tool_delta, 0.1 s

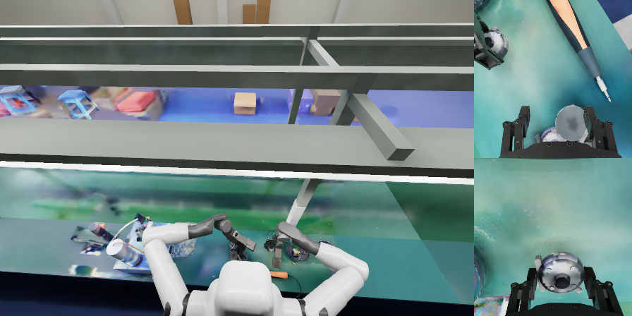R 190 1152 354, -10 99 3, -99 -10 7, 53. L 46 1102 317, 51 82 -25, -54 8 -84, 63. Camera 1203, -1 72 69, 100 1 0

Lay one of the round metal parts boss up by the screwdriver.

R497497505507502500459 L496503501494490506501
